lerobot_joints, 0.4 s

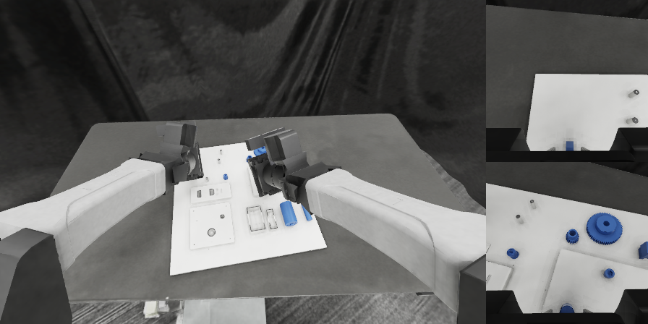R joints 20 112 75 -8 -1 -1, 457 -82 41, 65 25 -72, 36 -93 0, 36. L joints -17 123 89 -14 -17 -17, 519 133 31, 69 9 -72, 12 -99 -1, 30. Camera 157 -11 544, 61 -2 -79, -6 -100 -2
{"right_j1.pos": 20.0, "right_j2.pos": 112.2, "right_j3.pos": 74.5, "right_j4.pos": -8.5, "right_j5.pos": -0.5, "right_j6.pos": -0.5, "right_grip.pos": 49, "left_j1.pos": -16.7, "left_j2.pos": 123.5, "left_j3.pos": 89.4, "left_j4.pos": -14.2, "left_j5.pos": -16.5, "left_j6.pos": -16.9, "left_grip.pos": 41}

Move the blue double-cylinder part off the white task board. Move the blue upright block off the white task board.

{"right_j1.pos": 20.1, "right_j2.pos": 112.1, "right_j3.pos": 75.0, "right_j4.pos": -8.0, "right_j5.pos": -0.4, "right_j6.pos": -0.6, "right_grip.pos": 50, "left_j1.pos": -16.6, "left_j2.pos": 123.7, "left_j3.pos": 89.5, "left_j4.pos": -13.5, "left_j5.pos": -15.5, "left_j6.pos": -16.3, "left_grip.pos": 41}
